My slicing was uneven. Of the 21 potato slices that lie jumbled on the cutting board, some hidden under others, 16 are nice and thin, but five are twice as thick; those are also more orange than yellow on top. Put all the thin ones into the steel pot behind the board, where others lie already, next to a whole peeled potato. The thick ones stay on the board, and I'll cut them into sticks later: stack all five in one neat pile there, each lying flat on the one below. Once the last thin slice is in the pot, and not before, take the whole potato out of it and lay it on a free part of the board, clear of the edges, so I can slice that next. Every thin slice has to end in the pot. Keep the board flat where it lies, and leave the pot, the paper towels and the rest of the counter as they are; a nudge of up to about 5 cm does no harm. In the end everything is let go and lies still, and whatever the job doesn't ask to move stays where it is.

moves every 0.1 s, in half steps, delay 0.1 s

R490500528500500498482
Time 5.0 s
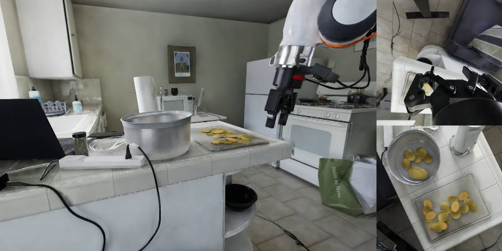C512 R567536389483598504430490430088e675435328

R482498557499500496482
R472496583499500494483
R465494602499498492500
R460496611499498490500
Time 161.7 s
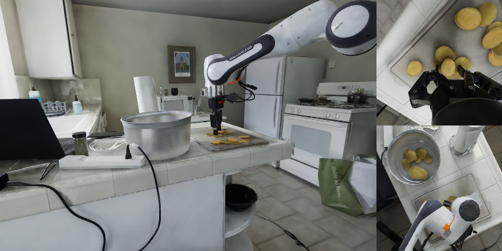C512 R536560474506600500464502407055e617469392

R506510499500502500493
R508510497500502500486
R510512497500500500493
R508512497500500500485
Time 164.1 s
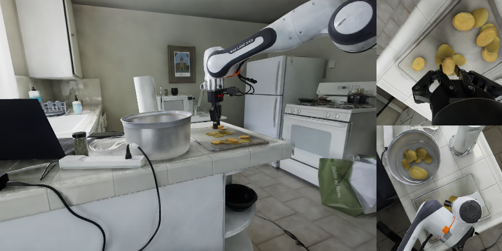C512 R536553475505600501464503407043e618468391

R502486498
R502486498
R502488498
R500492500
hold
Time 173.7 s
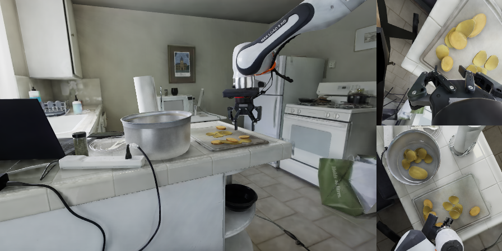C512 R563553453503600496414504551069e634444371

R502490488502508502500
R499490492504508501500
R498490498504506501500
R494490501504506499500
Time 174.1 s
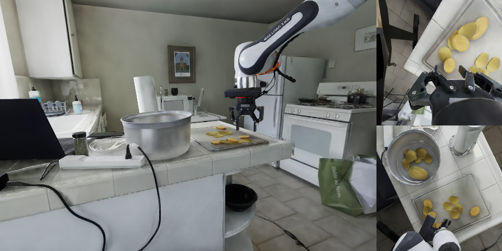C512 R564553451502600496414504551069e635443369

R495492505502506500500
R493492507502506500500
R493492507502506500500
R493492507502506500500
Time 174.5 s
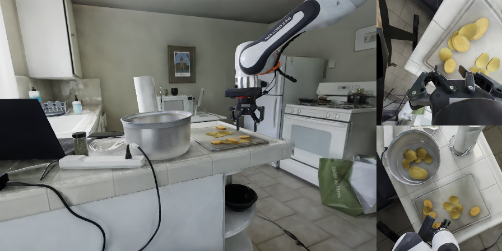C512 R564553451502600496415504552069e636443369

R493492507
R495494507
R495496507
R497498507
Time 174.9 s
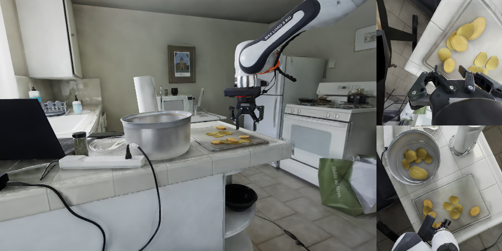C512 R564552451502600497416503554069e635442368

R499500504
hold
R500504500
R500504500
R500504500
R500504500
R500504500
hold
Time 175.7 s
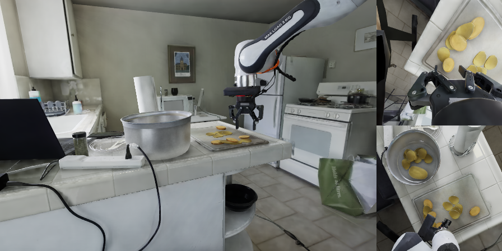C512 R563551452502600497416503554069e635443369

hold
hold
hold
hold
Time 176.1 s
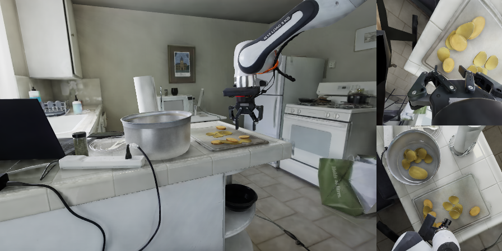C512 R563552452502600497416504554069e635443369

hold
R500514502500498500500
R499530504500494500500
R497540505
R493544509
R492538511
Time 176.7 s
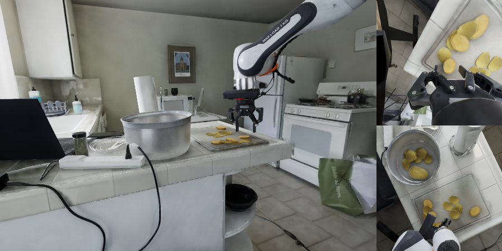C512 R564555452503600496416505554069e634444370

R492530511503496504500
R491522509503496504500
R491518507503496504500
R491514507503496504500
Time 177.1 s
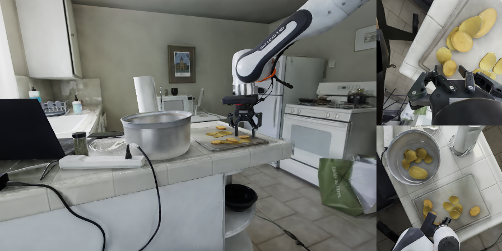C512 R563560452504600496416506554069e632445372

R493512507503496504500
R493510505503496506500
R494510503503496506500
R496510503503496504493
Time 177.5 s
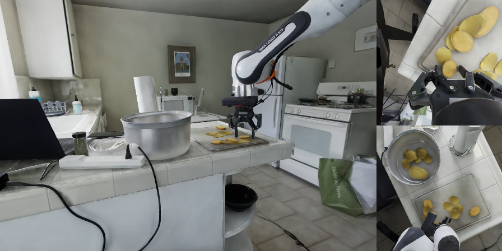C512 R563561453504600496416506554069e631446372

R498510500503496504493
R498510498501496504486
R503512495501496504492
R503512495500496502486
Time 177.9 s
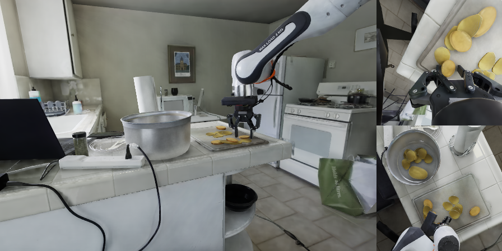C512 R562560453503600497416504554055e631446372

R507516491500496502493
R509516491500496502486
R512516488498496500493
R512516488498496500485
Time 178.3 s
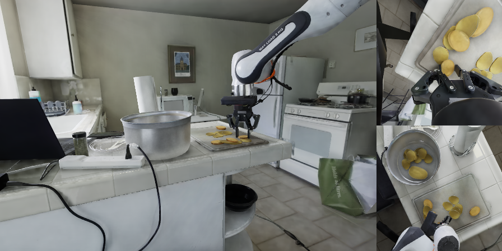C512 R561560454502600498415503553042e631446372

R514518486498498500491
R514518486498498500491
R514518486498498500491
R516518485
R516518485
R514518486
R514518486
R514518486
R512510488
R511502490
R509484491
R507466493
R507456493
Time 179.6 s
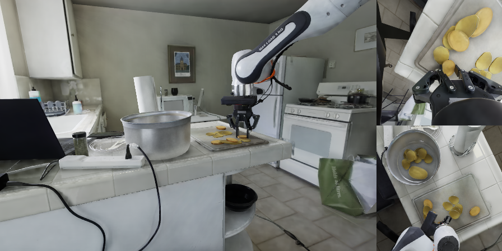C512 R561560454502600498415503553042e631445372

R505446495
R504446497
R504452497
R506464497
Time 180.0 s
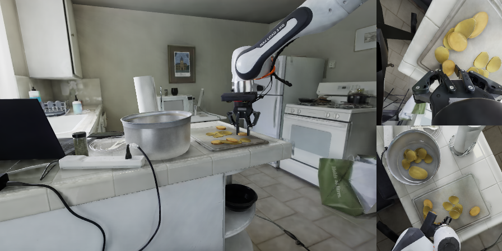C512 R561556454502600497415503553042e632445371

R506472497
R506478499
R506478499
R506478499
R506478499
R504480499
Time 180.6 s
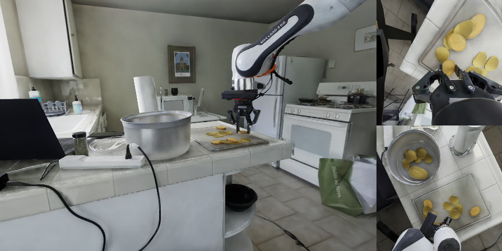C512 R562554453502600497415503553042e633444370

R504484499
R504492501
hold
R502504502
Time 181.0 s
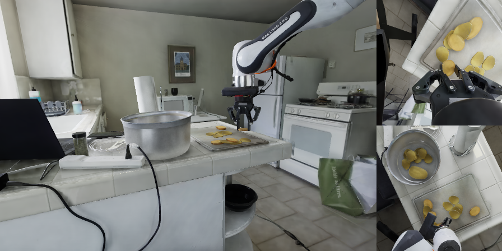C512 R562551453502600497415503552042e634443370

R502506502
R500506500
R500506500
R500506500
R500506500
R500506500
R500506500
R498504500
hold
